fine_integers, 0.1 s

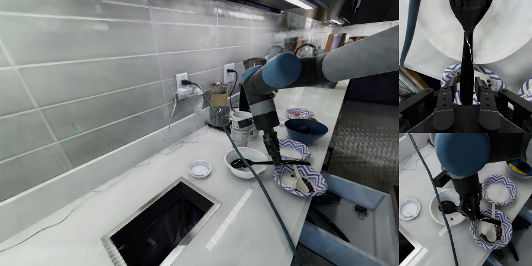R 525 207 83, -43 -24 -87, 84 -47 -29, 29. Camera 94 433 426, 88 5 -48, 2 -100 -6
52522,20702,8337,-25433,-16093,7998,2863

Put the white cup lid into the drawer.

52868,20867,8928,-25441,-16097,7980,2860
